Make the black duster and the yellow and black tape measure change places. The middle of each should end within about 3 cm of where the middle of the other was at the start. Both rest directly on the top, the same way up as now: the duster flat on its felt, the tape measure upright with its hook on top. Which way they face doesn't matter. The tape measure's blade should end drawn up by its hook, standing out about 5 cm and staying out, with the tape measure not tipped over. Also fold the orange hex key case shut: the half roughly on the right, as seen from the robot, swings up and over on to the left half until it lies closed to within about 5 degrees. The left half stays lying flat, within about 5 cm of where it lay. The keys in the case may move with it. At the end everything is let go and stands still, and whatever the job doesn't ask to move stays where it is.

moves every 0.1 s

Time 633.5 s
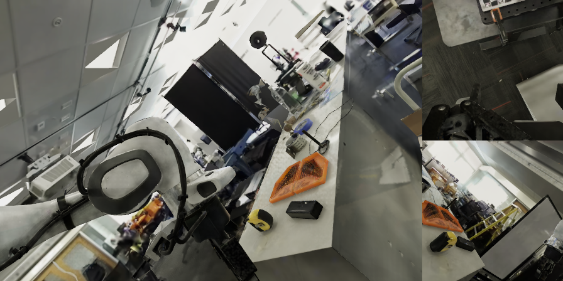C504 R459565343476595482461508592088e369463311

R500503515501492500500
R500505529503485500500
R500505530503485500500
R501507538503482501500
R502509542504479501500
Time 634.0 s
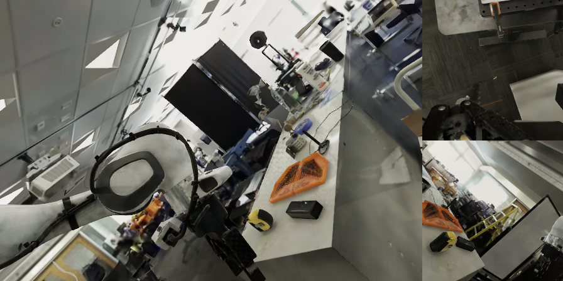C504 R458566351479596480447507585088e371463312

R503507535504483501500
R504507540505481501500
R505506543505479501500
R505503537505483501500
R505504541504482502500
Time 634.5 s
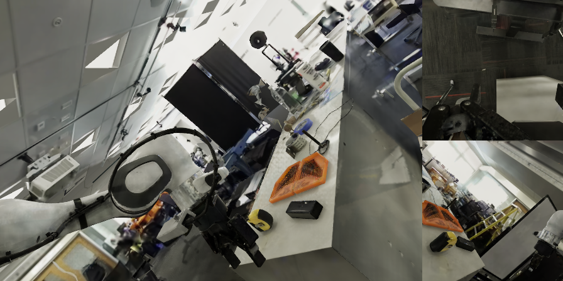C504 R458570363484596479429503570088e375463315

R505505545505479502500
R506504537504483502500
R505505542504481501500
R505505545505479501500
R505504538504483501500
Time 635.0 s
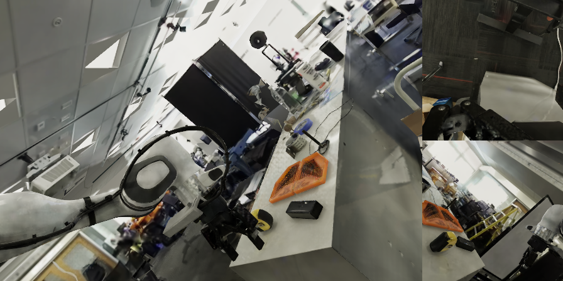C504 R458572376488597479414500551088e379463319

R505504542504482502500
R505505546505479502500
R505504539505483502500
R505505543505481502500
R505506546505479502500
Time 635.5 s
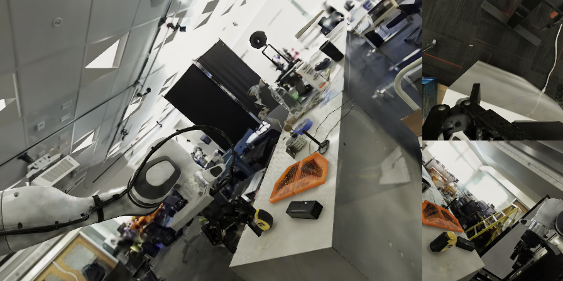C504 R458574389491598481405498530088e383463325

R505504539504483501500
R504505543504481501500
R504506547504479502500
R505504539504483502500
R505505544504481502500
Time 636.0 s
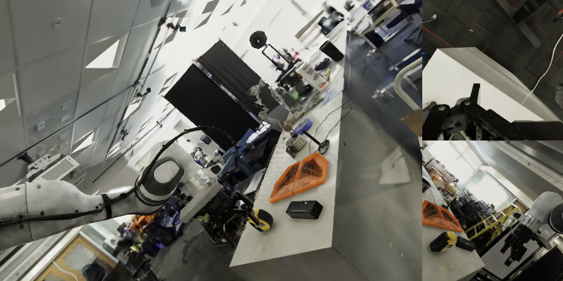C504 R458576402495598483400496507088e387464330

R505506547505479502500
R504505540505483501500
R503506544505481501500
R504506548505479502500
R504504540504483502500
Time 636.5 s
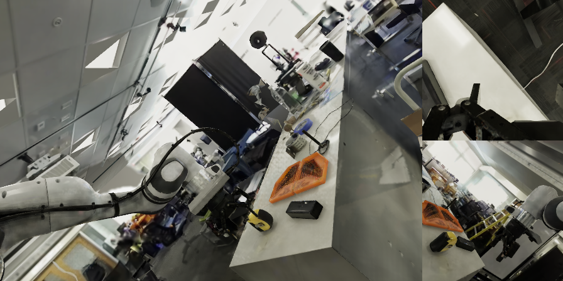C504 R458579415498599486402496483088e391466337

R504505545504481502500
R504506548505479502500
R504505541505483501500
R503506545505481501500
R504506548505479502500
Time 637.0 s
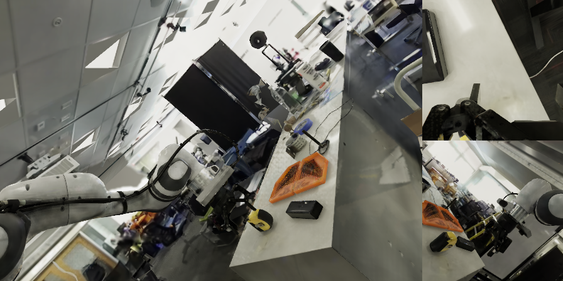C504 R458581427500599490408496461088e396469343

R504504541504483502500
R504505545504481502500
R504506549505479501500
R504505542505483501500
R504505543504483501500
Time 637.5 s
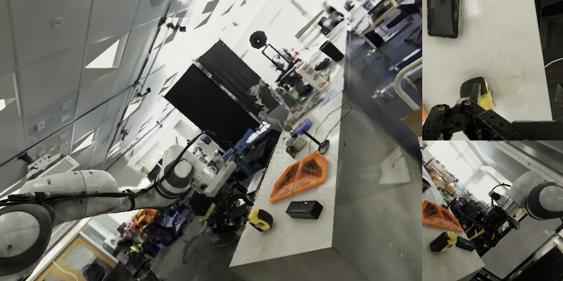C504 R458583440500600494419497441088e400472350

R504505541504483501500
R505504540504483501500
R505503533503487500500
R505502530503488500500
R505502527503489500500
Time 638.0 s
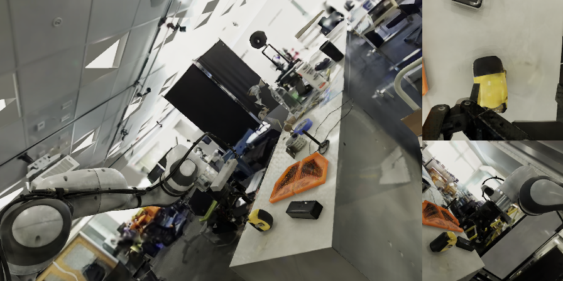C504 R458585450500600497430497428088e403476355

R505501525503490500500
R505500522503492500500
R505500520502493500500
R504500520502493499500
R504500519502493499500
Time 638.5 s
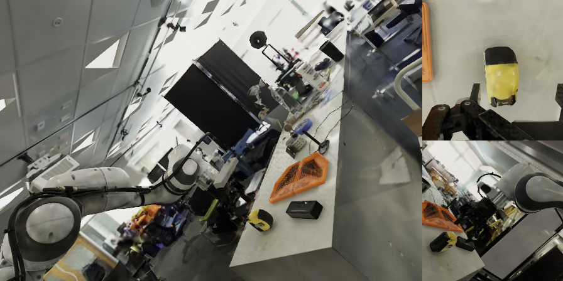C504 R458586455499600498437498423088e405478357

R504500519502493499500
R505500516502495499500
R505499513502496499500
R505499510501497499500
R505498509
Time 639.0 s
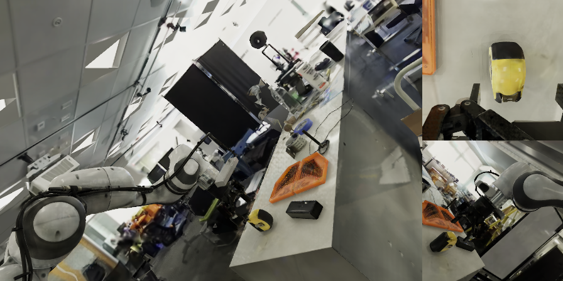C504 R458586457499600499440499420088e406479359

R504498508
R504498508
R503498506
R503499504
R502500502
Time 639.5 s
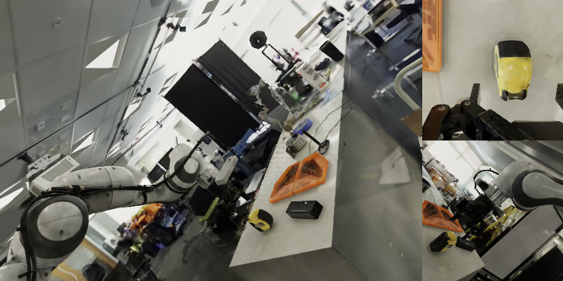C504 R459586459500600500441500419088e406480359

hold
hold
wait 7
R501508497
R503516495500501500500
R503519494
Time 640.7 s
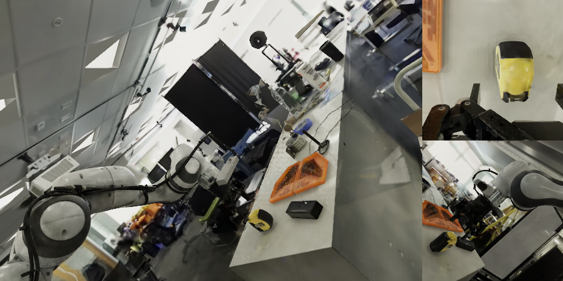C504 R460587459500600499441499419088e407480360

R503522495
R503521497
R503519498
R503516498
R503514498
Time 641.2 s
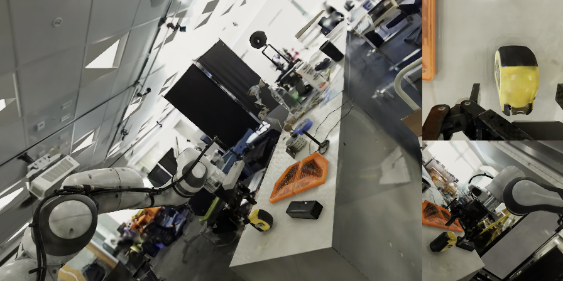C504 R460594459499600499441498419088e408482362

R502513497
R502513497
R502511497
R502509497
R502507498
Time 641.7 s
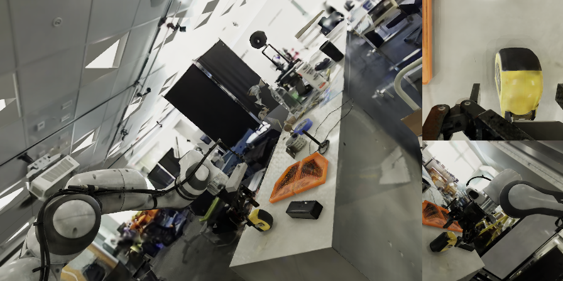C504 R460597459499600499441498419088e409483362

R502505498501502499460
R502504498501502499460
R502504498501502499460
R502504498501502499460
R502503498501502499460
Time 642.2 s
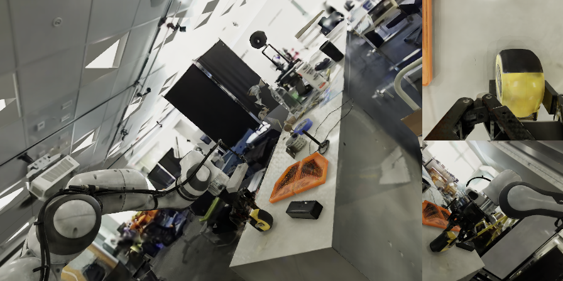C504 R460598459499600499441499419049e409483362

R501502498501502499460
R501501499501501499460
R501501499501501499460
R501501499501501500460
hold
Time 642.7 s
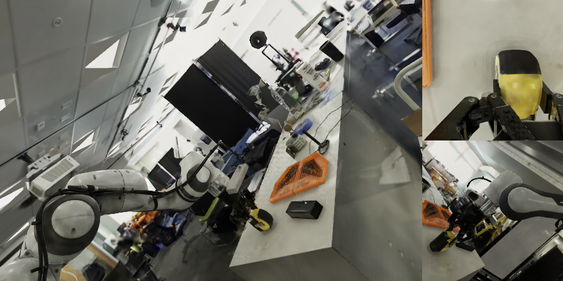C504 R460598458500600500440500420045e409483362

hold
hold
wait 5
R501489496500503500490
R502478493500507500490
R503474483500514500490
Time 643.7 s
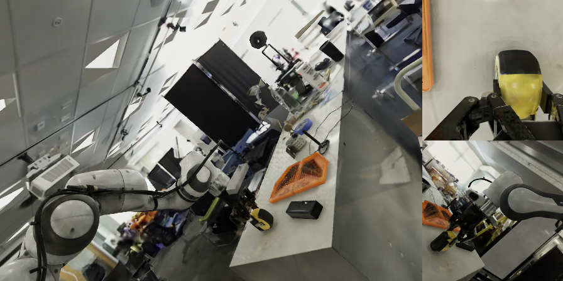C504 R461597458501600500436500423045e409482361

R503471475500520500490
R499473469500524501490
R496476466500525501490
R494480465501526502490
R494483466501526501490
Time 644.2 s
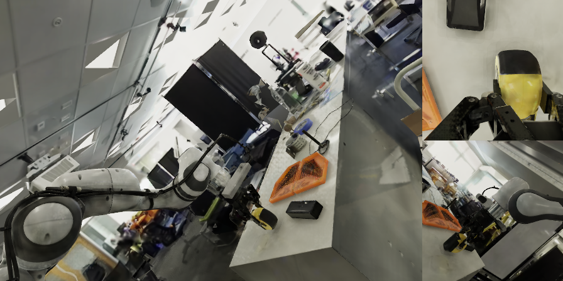C504 R465594446501600499417500445045e406478356

R494484466501527501490
R494484467502527501490
R494485468502527501490
R494485469502525501490
R493485478502519501490
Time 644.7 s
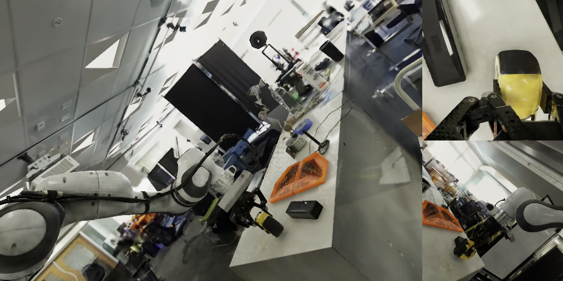C504 R467595433501600498403501475045e403474350

R492490484502513501490
R492493489502509501490
R492496492502506502490
R493496494502505502490
R494495498502503501490
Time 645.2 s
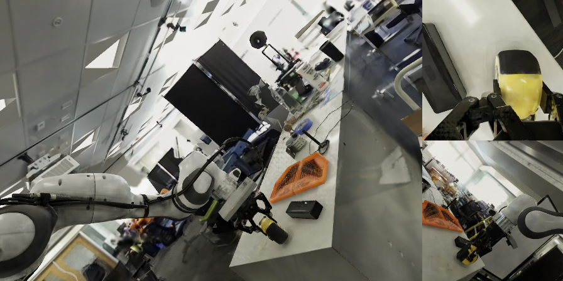C504 R467597428501600499401501485045e402472348

R494495501
R493494504
R494496504
R494498504
R494499504
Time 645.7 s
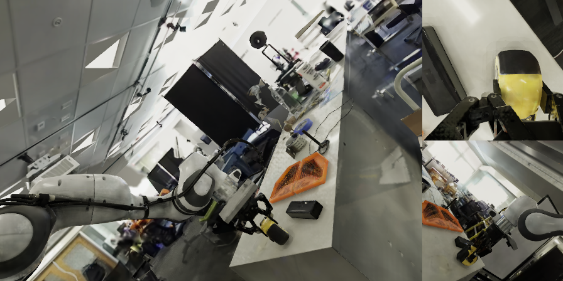C504 R467598427502600499401501486045e402472347

R494500504
R494500504501500502521
R494500504500500502521
R494500504500500502521
R494499505500500502514
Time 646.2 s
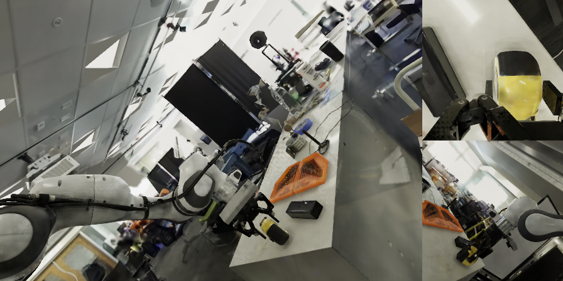C504 R467598427502600499401501486064e402472347

R495498505501500502505
R495498505
R496498505
R497498504
R498498503
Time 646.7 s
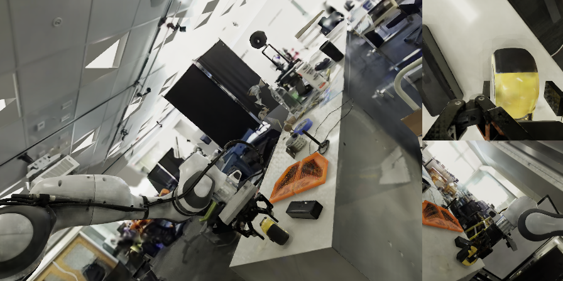C504 R465598428500600500401500487066e402472348

R499498502
R500498501
hold
hold
hold
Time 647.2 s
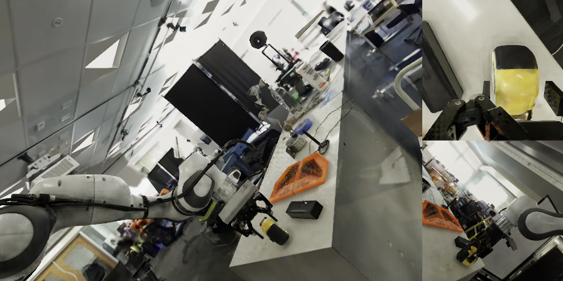C504 R465598429500600501401500486066e402472347

hold
hold
R499487499499500500522
R500475499499500500522
R500458499499500500519
R500445498500500500509
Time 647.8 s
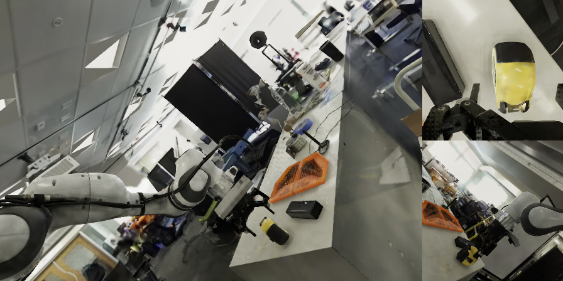C504 R466592429500600500401500486088e400471346

R499440497
R498441496
R498460496
R498478496
R498494496
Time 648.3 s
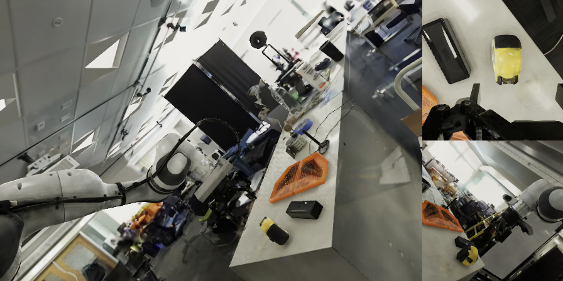C504 R466575429500600501401500485088e395468341

R499501497
R499503497
R499502497
R499502498
R500502498
R500502498
R500502498
hold
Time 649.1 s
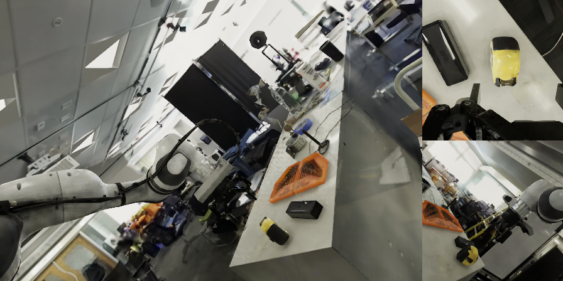C504 R465575429499600500401499485088e395468340

hold
hold
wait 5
R505501503500502498500e502501501
R518505507502507496500e508503505
R538511513504514492500e517508511
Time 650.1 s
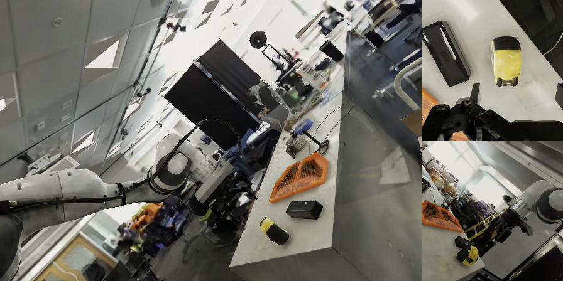C504 R467575429501600501401501489088e397468341

R560518519507522489500e529514517
R578525525510528488500e542520521
R590529530514532488500e553527522
R597531534518535489500e561533520
R597529534522537491500e565538515
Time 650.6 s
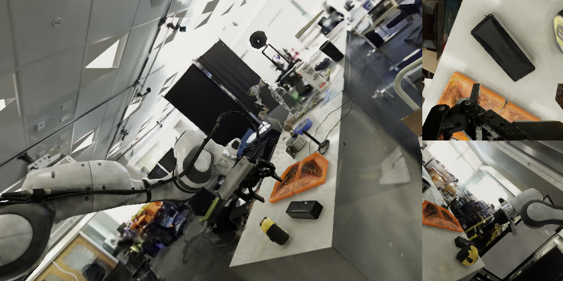C504 R494583435519597514405514526088e409474344

R593526532525536494500e565541509
R586520529527534496500e561541503
R575514524526530498500e554539498
R561509520522525499500e545534496
R543505517517517500500e532526497
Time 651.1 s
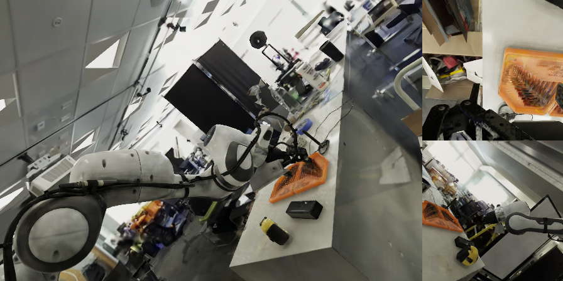C504 R522589440532589533423505564088e427485344

R525502515510510500500e520518500
R513501514505505500500
R506500512502502500500
R504500510
R504502507
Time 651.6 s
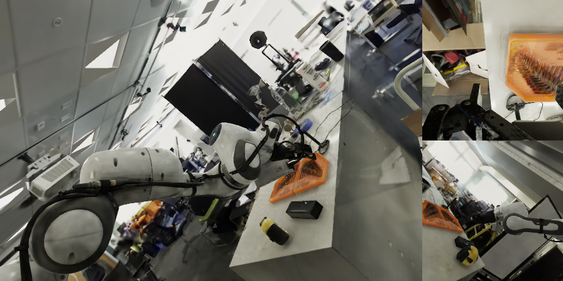C504 R526588443534587536427500568088e430488343

R504503505
R503504504
R502503503
R501502502
hold
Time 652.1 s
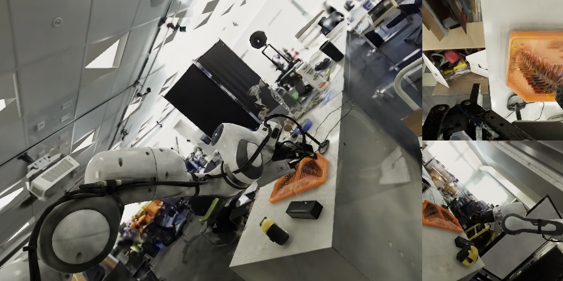C504 R527590444534587536427500569088e432489344

hold
hold
hold
hold
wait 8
R507511505500500500460
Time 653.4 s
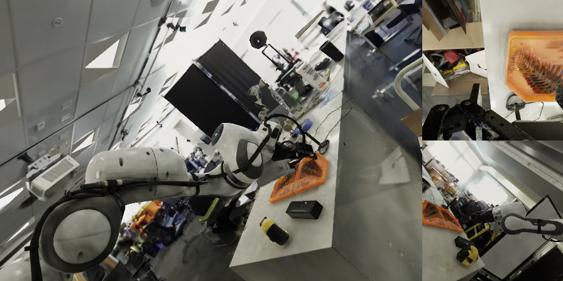C504 R526590444534587536427500568086e432490344

R513521511500499500460
R515523512500499500460
R515529514501499500460
R515531512501499499460
R514529511501499499470
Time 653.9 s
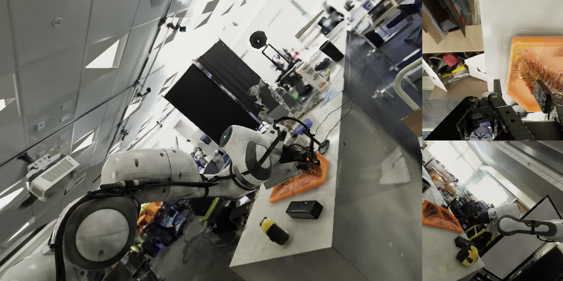C504 R528597446533588535427500568039e435494347

R513525511502500499480
R512518511502500498490
R510515509503500498500
R509512508503500498500
R508512507503500498500
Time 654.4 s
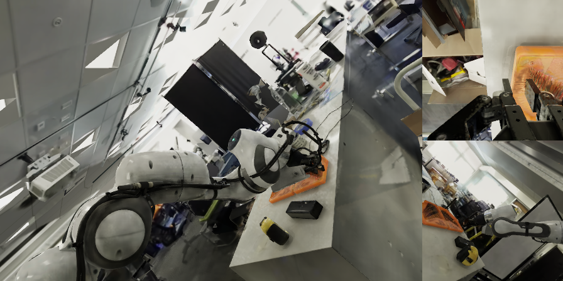C504 R530604447532588534426500568024e437498349

R508512507503500498500
R508512507503500497500
R507511507503500497500
R507509507503500497500
R507507507503500498500
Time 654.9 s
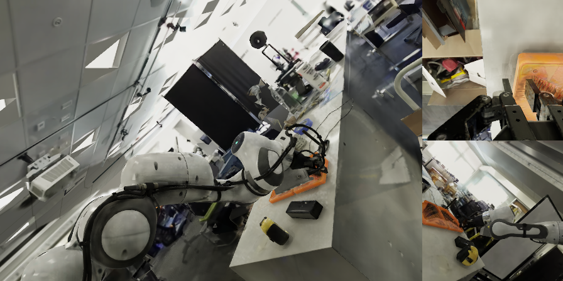C504 R530607447532588534426501568024e438500350

R507505506503500498476
R507504506503500498476
R506504506503500498479
R506503506503500498490
R506503506503500498500
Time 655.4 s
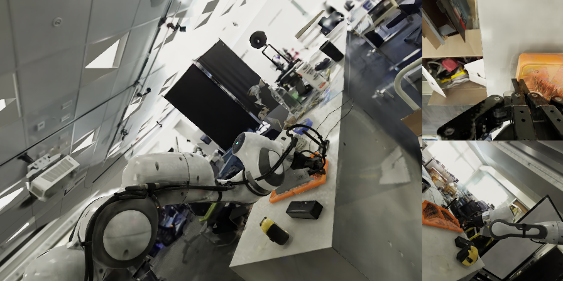C504 R530607447533588534426501568003e438501350

R506503506503500498500
R505503505503500499500
R503503503
R502503502
R500503500
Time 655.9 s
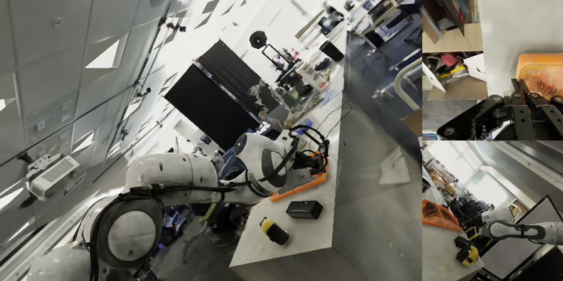C504 R532607449534586537426500568003e439502351

R499503499
R498503499
R498503499
R498503499
R498503499
R498503499
R498503499
R498503499
R498503499
R498503499
R498503499
R498503499
R498503499
R498503499
R499496499496500497497
R500488500493500493497
R499479501487500487497
R496469500483500483497
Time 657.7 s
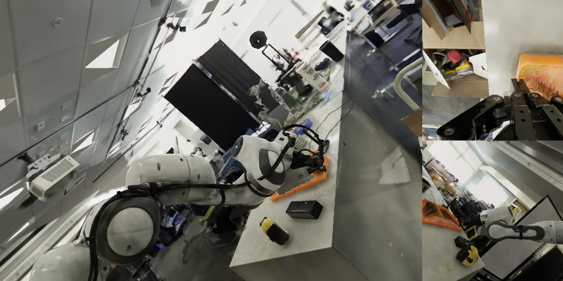C504 R533607450540586532426510567003e436501355

R493459501481501480497
R491452501480501479497
R489450500479502479497
R489450500479503479497
R488451500480503479497
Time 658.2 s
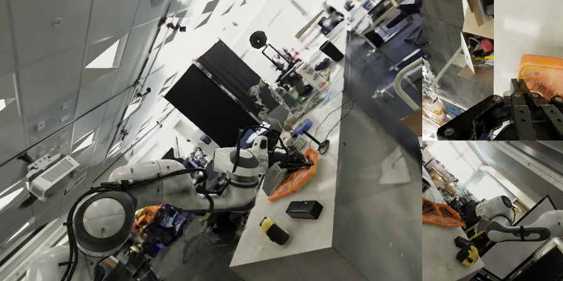C504 R530596454562578513432544559003e422497368

R488453500480503479497
R487456501481503479497
R486458502481503478497
R485460504481503478497
R484462505481503478497
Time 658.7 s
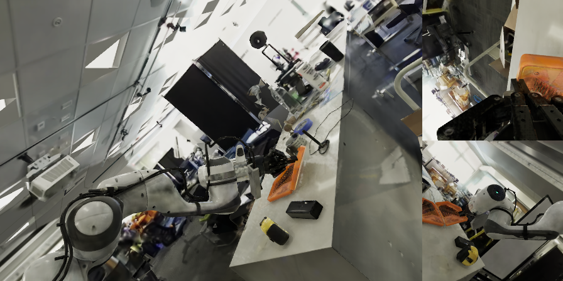C504 R524585458581559496448573544003e409496376

R484466507481503478497
R485469508481503478497
R485472509481503478497
R485475510481503477497
R484478511481503477497
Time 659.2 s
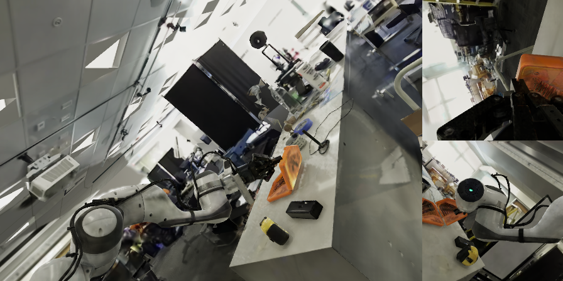C504 R516577465593533485471593524003e399501384

R484481511481503477497
R484485511482503478497
R484488511482504479497
R485491509483504481497
R488493507485504483497
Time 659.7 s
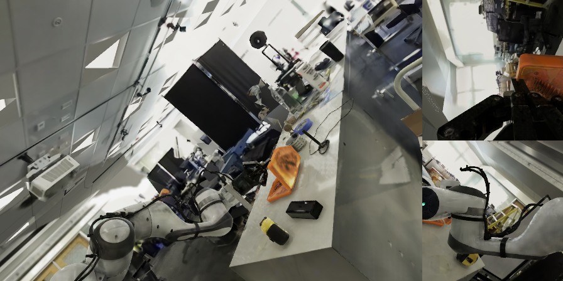C504 R508573472598504482497600503003e392512393

R492495502488504487497
R495497500490504490497
R498498497491504492497
R499498496492504493497
R500498494494504494497
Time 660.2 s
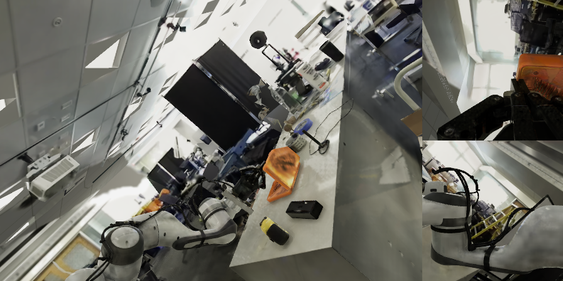C504 R504573477598489483510599492003e388521396

R501499494494504494497
R501499494494504494497
R501499494493505494497
R503499492495505496497
R505499490497505498497
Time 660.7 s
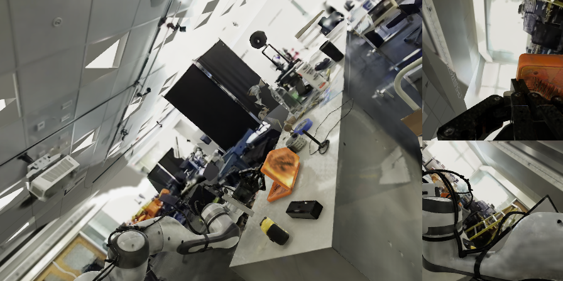C504 R501573479597481484517598487003e387526398

R507499488498505500497
R508499487499505500497
R508498487499504501497
R508498487499504501497
R508498487499504501497
R508499487499504501497
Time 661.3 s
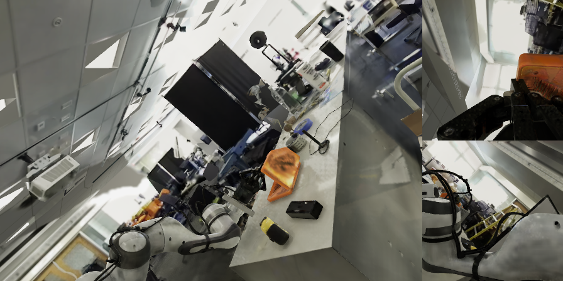C504 R502573478596480483518597486003e388527398

R506499489499504501497
R503499491499503501497
R501499493
R499499495
R499499496
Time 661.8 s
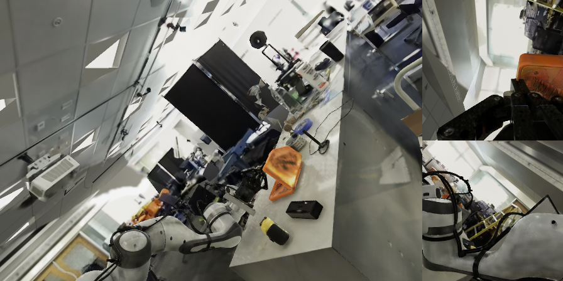C504 R503573476596480481517597484003e388527398

R498499497
R498499498
R498499498
R498499499
R498499499
R498499500
